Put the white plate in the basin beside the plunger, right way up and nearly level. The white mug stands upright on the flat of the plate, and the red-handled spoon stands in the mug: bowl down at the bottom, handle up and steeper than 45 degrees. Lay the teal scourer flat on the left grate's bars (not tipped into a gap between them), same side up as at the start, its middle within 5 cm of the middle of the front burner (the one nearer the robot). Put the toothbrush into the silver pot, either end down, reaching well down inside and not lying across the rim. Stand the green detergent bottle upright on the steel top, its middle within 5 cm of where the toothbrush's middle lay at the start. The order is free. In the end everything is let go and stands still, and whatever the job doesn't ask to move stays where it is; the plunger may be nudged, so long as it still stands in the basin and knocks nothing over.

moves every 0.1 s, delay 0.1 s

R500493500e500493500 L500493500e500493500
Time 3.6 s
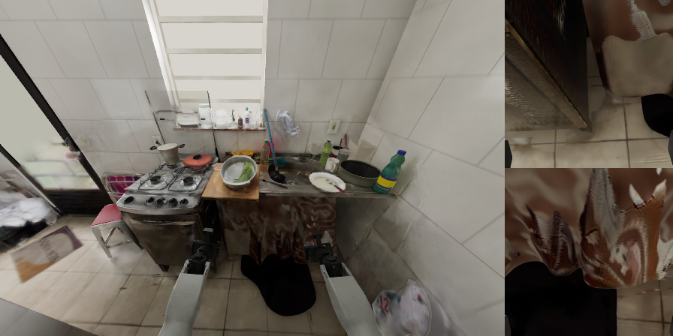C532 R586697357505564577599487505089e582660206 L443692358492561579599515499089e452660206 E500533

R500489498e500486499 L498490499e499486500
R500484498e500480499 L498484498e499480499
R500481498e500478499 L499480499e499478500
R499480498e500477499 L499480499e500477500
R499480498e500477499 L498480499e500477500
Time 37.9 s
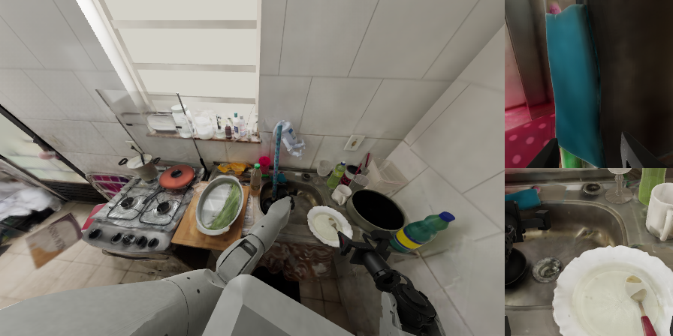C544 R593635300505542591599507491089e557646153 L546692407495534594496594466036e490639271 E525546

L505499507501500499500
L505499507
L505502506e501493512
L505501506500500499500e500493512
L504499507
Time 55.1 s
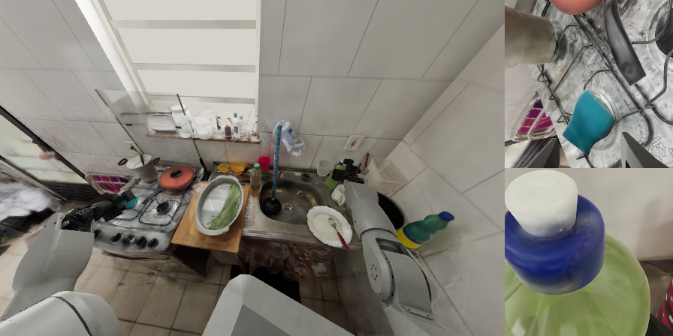C544 R638660408517548586598500480057e586612263 L352639340485564575548571449035e396626199 E525546

R505452491
R507447489
R506447489
R504456491
R503465494
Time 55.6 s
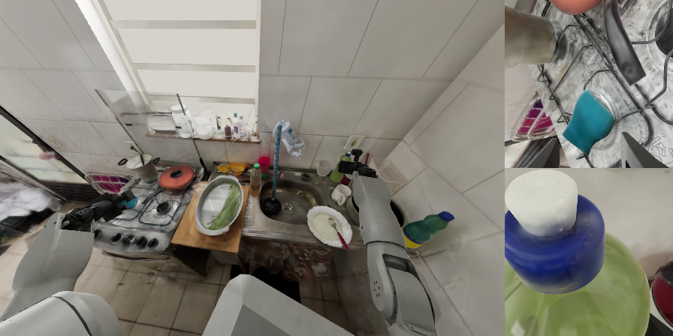C544 R638640404517547586598500480057e587619257 L352639340485564575548571449035e396626199 E525546

R503481496
R504492498
R504498499
R503498499
R503497499
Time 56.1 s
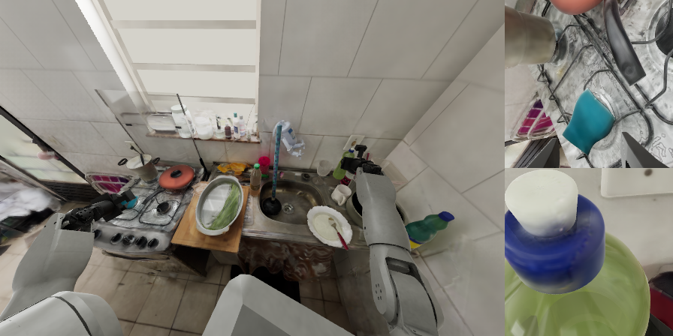C544 R638635403517547587598500480057e588619255 L352639340485564575548571449035e396626199 E525546

R503496499
R503496499
R502497500
R501498500
R500498500
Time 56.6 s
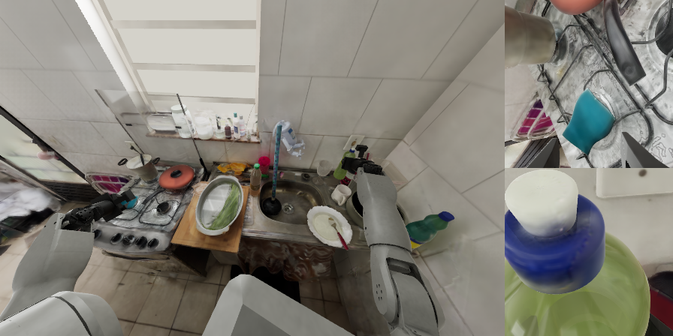C544 R639634403518547587598500480057e588620254 L352639340485564575548571449035e396626199 E525546

R500498500
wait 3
R496498492
R492497483
R482496464
R473498449
R456506445499495500490e486541445
R443511446499491501490e486538444
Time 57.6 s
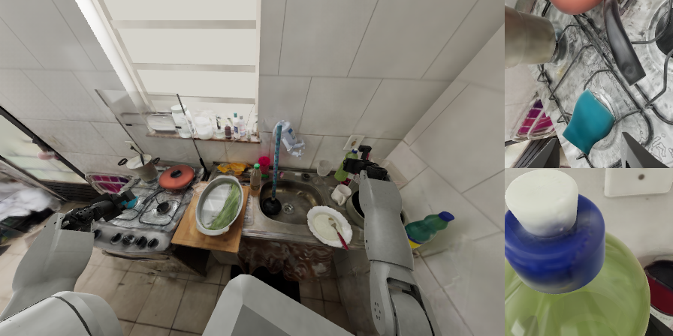C544 R631629389518545587598499480057e585630242 L352639340485564575548571449035e396626199 E525546

R431511456499487501490e489530450
R424513465499484501490e491523457
R426511473500484501490
R434508477500486501490
R436508476500486501490
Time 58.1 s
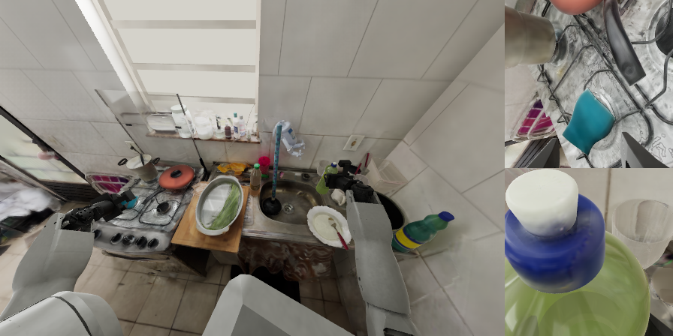C544 R599634374497546589600501503057e581641224 L352639340485564575548571449035e396626199 E525546

R434510475499485501490
R433511474499485501490
R434510473499485501490
R435508473500485501490e503504479
R436508473500485501490e504502481
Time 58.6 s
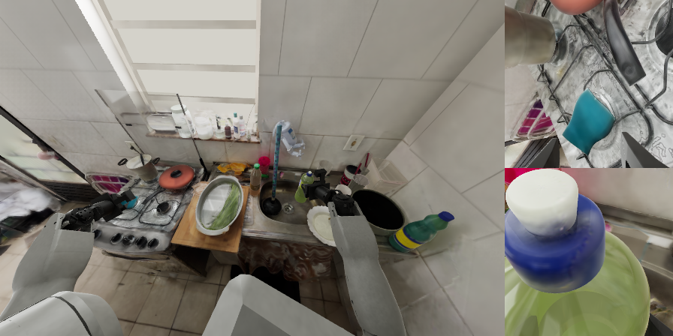C544 R562638361471547584595503531057e579645212 L352639340485564575548571449035e396626199 E525546

R438508472500485500490
R437507472500485501490
R436506472500485501490
R435507472500485501490
R438507473500486501490
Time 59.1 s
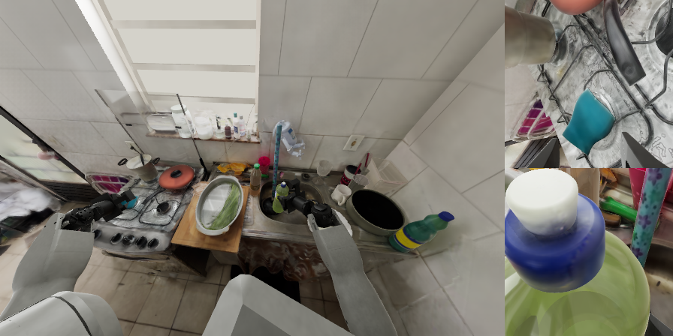C544 R533642349451546574585504553057e579647206 L352639340485564575548571449035e395626199 E525546

R442507474500487501490
R458519482500490501490
R473531489500494501490
R490536496
R497535498
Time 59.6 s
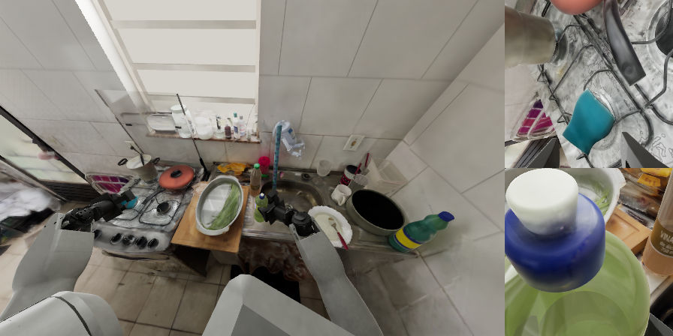C544 R511652340439546564574505567057e577648203 L352639340485564575548571449035e395626199 E525546

R499524499
R498516499
R497512499
R499509500
R500507500
